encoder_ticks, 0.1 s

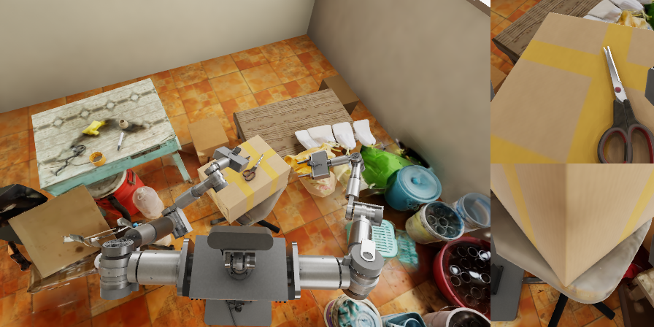R joints 151 -66 -98 -18 74 103 -108, 583 -326 151, 0 85 -52, 100 -1 -2, 79. L joints -119 -103 147 -105 7 88 -29, 577 12 313, 65 -40 -64, -52 -85 0, 80. Camera -92 -6 1440, 48 0 -88, 3 -100 2
3764,1302,931,1841,2887,3217,821,79,696,871,3717,850,2123,3047,1716,80

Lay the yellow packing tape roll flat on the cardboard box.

3757,1300,931,1831,2887,3214,830,80,678,870,3707,854,2115,3055,1718,80
